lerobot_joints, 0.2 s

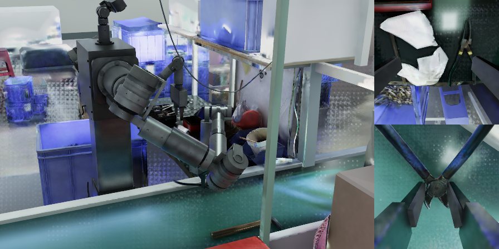R joints 147 -67 -143 -105 63 117 -51, 320 -234 49, 0 0 -100, 90 44 0, 24. L joints -116 -87 106 -110 -13 134 -21, 455 418 113, 0 1 -100, -4 -100 -1, 80. Camera -334 -1657 871, 35 87 -34, 93 -37 0
{"right_j1.pos": 146.7, "right_j2.pos": -66.9, "right_j3.pos": -142.7, "right_j4.pos": -104.6, "right_j5.pos": 63.3, "right_j6.pos": 116.7, "right_j7.pos": -51.3, "right_grip.pos": 29, "left_j1.pos": -116.3, "left_j2.pos": -86.8, "left_j3.pos": 106.2, "left_j4.pos": -110.5, "left_j5.pos": -12.9, "left_j6.pos": 134.3, "left_j7.pos": -20.5, "left_grip.pos": 100}

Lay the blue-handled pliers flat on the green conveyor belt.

{"right_j1.pos": 149.9, "right_j2.pos": -60.0, "right_j3.pos": -145.7, "right_j4.pos": -105.2, "right_j5.pos": 67.6, "right_j6.pos": 112.8, "right_j7.pos": -71.2, "right_grip.pos": 0, "left_j1.pos": -116.3, "left_j2.pos": -86.8, "left_j3.pos": 106.2, "left_j4.pos": -110.5, "left_j5.pos": -12.9, "left_j6.pos": 134.3, "left_j7.pos": -20.5, "left_grip.pos": 100}
